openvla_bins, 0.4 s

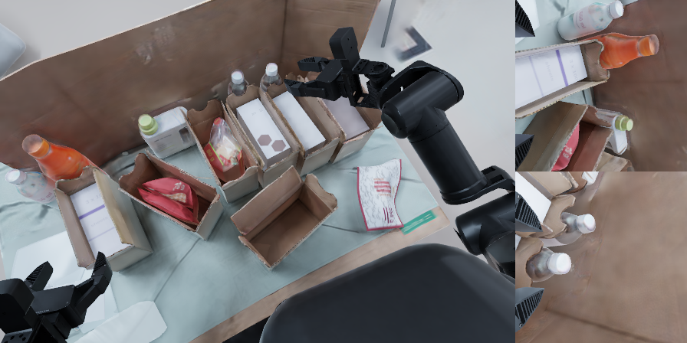R 91 -244 803, -71 -29 64, 58 -76 30, 59. L -351 165 625, -14 -54 83, 98 -18 5, 94. Camera 921, 0 -35 -94

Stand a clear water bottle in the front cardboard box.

123 126 130 130 129 129 162 128 128 128 128 128 128 255
